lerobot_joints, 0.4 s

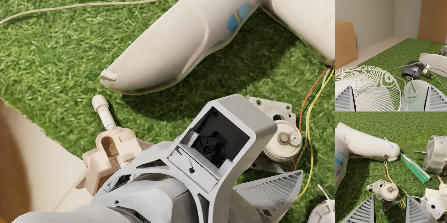R joints 0 -27 -37 -56 8 -40 50, 738 -152 52, 43 47 -77, 74 -67 0, 51. L joints 126 -14 -6 -164 3 16 -16, 345 259 194, 94 0 -34, 1 -100 1, 119. Camera 666 -386 796, -1 35 -94, 100 0 -1
{"right_j1.pos": -0.1, "right_j2.pos": -27.0, "right_j3.pos": -37.1, "right_j4.pos": -55.6, "right_j5.pos": 7.7, "right_j6.pos": -39.7, "right_j7.pos": 50.4, "right_grip.pos": 43, "left_j1.pos": 125.9, "left_j2.pos": -14.3, "left_j3.pos": -5.7, "left_j4.pos": -163.6, "left_j5.pos": 3.1, "left_j6.pos": 16.2, "left_j7.pos": -16.0, "left_grip.pos": 99}

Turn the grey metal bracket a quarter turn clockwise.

{"right_j1.pos": 5.0, "right_j2.pos": -19.9, "right_j3.pos": -39.1, "right_j4.pos": -40.0, "right_j5.pos": 6.5, "right_j6.pos": -31.5, "right_j7.pos": 49.3, "right_grip.pos": 42, "left_j1.pos": 125.9, "left_j2.pos": -14.3, "left_j3.pos": -5.7, "left_j4.pos": -163.6, "left_j5.pos": 3.1, "left_j6.pos": 16.2, "left_j7.pos": -16.0, "left_grip.pos": 99}
